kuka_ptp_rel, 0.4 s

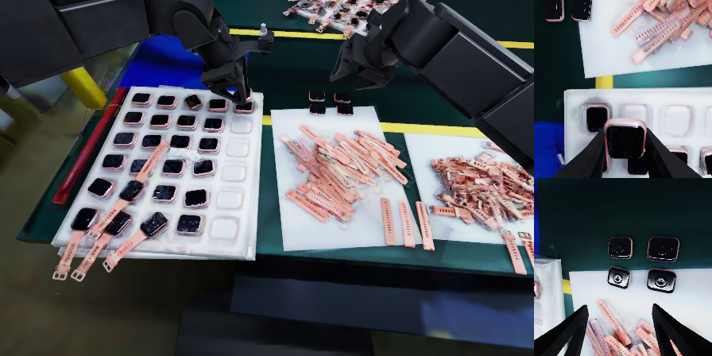R joints -57 29 55 -80 -78 -41 68, 686 -156 107, 31 34 -89, -1 -93 -36, 62. L joints 79 -27 -89 68 69 -50 -54, 626 76 121, 3 -37 -93, -100 5 -5, 35. Torso joints 140. Base. Camera 219 26 464, 51 0 -86, 0 -100 0

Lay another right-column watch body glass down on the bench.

R: PTP_REL {A1 2.93, A2 0.10, A3 -10.79, A4 -2.91, A5 -10.47, A6 1.71, A7 0.22}
R: GRIP(62.7)
L: PTP_REL {A1 -3.31, A2 -3.51, A3 9.13, A4 1.62, A5 1.08, A6 -0.07, A7 8.81}
L: GRIP(24.7)
